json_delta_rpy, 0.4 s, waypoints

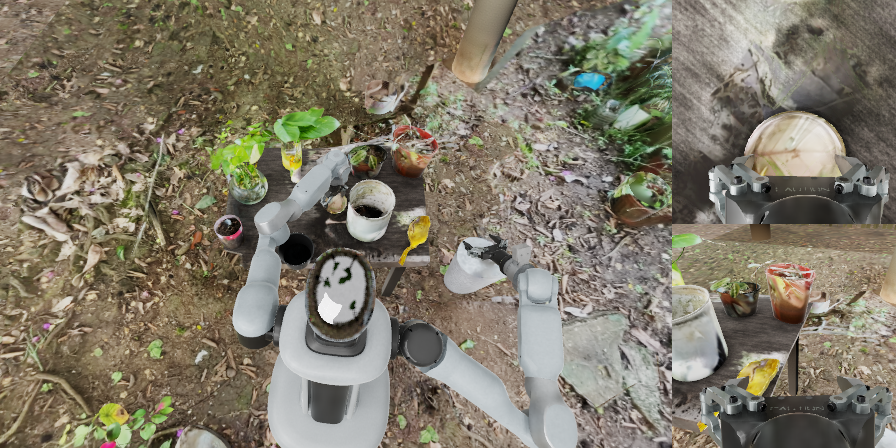R 416 -452 256, 75 31 -59, 36 -93 -2, 101. L 642 71 8, 1 0 -100, 74 -67 1, 93. Camera -169 3 1377, 46 3 -89, 11 -99 2

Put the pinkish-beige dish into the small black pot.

{"left": {"position": {"x": -22.3, "y": 8.6, "z": 23.7}, "rotation": {"roll": -0.7, "pitch": -0.7, "yaw": 0.3}, "grip": 1.00}}
